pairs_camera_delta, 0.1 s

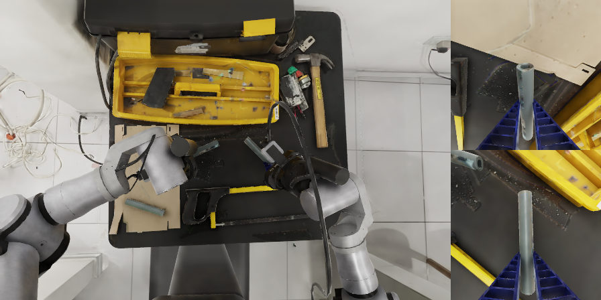R 128 32 829, -40 -25 88, 71 -70 12, 20. L -108 17 808, 2 1 100, -41 -91 2, 20. Camera 870, 10 -7 -99

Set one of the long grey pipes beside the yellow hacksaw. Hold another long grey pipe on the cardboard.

R: position x=-39 y=+2 z=-2 rotation rx=-0.1 ry=-0.4 rz=+1.5 grip=-20 | L: position x=-25 y=+16 z=-4 rotation rx=-0.2 ry=+0.1 rz=+2.0 grip=-20
